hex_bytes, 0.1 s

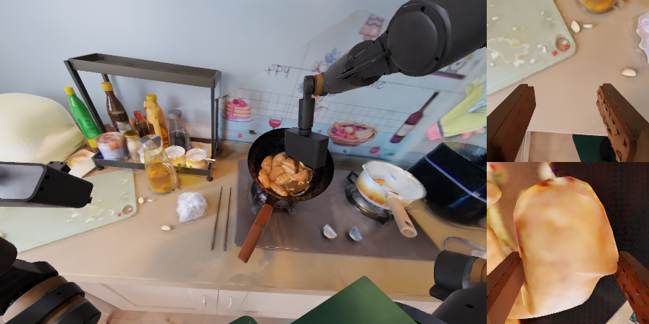R 249 374 405, 23 95 -22, 40 -30 -87, 46. L -302 310 203, -2 88 47, 100 0 5, 32. Base. Head -24 42. Camera 513, 8 64 76, 99 -12 0

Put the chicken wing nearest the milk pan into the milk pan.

85287570085E7EA7C76F18008008008008008008FA800800800800800
